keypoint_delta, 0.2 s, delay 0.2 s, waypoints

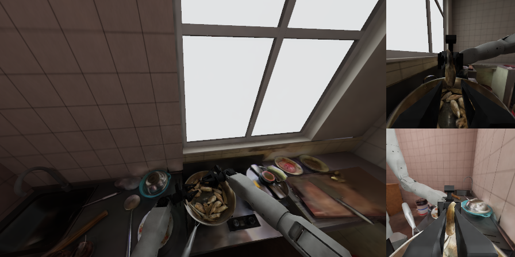R 50 619 400, -94 -15 -31, -31 -1 95, 15. L 15 665 384, 91 -26 31, 32 -1 -95, 39. Base. Camera 870, 0 51 86, 100 0 0

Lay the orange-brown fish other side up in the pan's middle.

R500500500498500504501500496 L502500501501500495498501504
